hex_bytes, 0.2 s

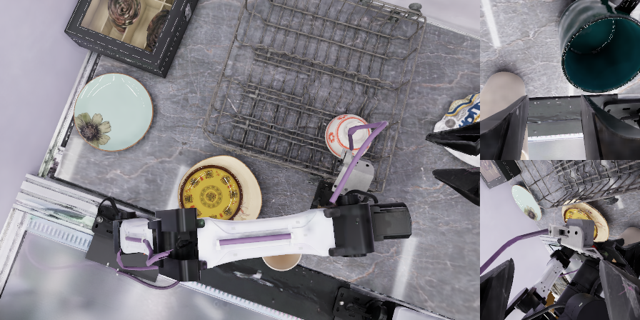R 318 546 73, -45 76 48, 41 65 -64, 76. L 183 746 -41, 14 98 16, 95 -9 -31, 44. Camera 878, 0 99 12, 100 0 0

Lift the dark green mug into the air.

7FE8028168088078031B97C285281E80A83285C7B6
